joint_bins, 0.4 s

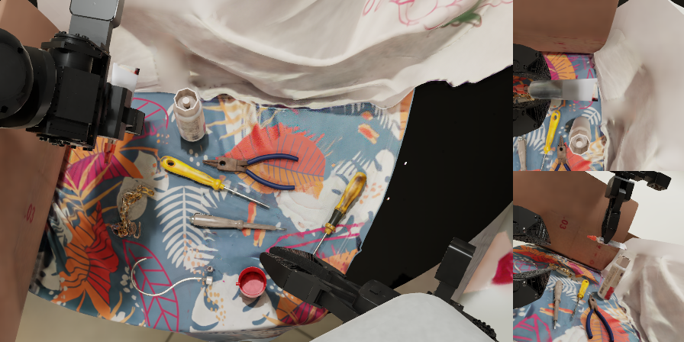R joints 39 -16 12 -123 -56 20 20, 285 -2 98, 68 72 -16, 24 -42 -87, 31. L joints 81 139 71 -91 139 51 46, 484 156 138, 21 -6 -98, -38 -92 -2, 24. Camera 150 47 1088, 24 -5 -97, -21 -98 0

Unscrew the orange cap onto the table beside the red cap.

127 125 126 138 64 132 123 82 131 107 133 82 170 56 179 49
